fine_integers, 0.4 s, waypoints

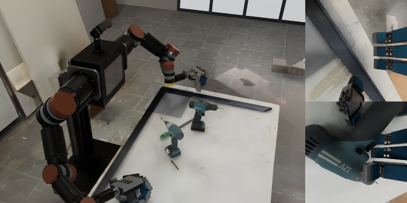R 447 -568 24, 30 -24 -92, -82 -55 -13, 21, tips -100 -56 142, -100 -112 136, -72 -125 131, -27 -105 90. L 528 466 82, 2 3 -100, 8 100 4, 40, tips -101 63 137, -101 119 137, -74 133 134, -43 141 126. Camera 871 -1475 1294, -28 78 -56, 94 34 0
44684,-56760,2367,26403,-14506,6021,2096,-9969,-5578,14177,-9995,-11245,13608,-7200,-12546,13093,-2679,-10459,9016,52788,46618,8245,1234,31193,556,4041,-10098,6325,13686,-10130,11868,13683,-7368,13284,13447,-4306,14062,12600

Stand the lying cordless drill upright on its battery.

44684,-56761,2981,26277,-14589,5985,1418,-9969,-5577,14178,-9999,-11250,13610,-7201,-12547,13094,-2679,-10459,9016,52797,46625,8262,1230,31149,562,4274,-10093,6355,13669,-10115,11843,13671,-7351,13255,13434,-4271,13994,12558
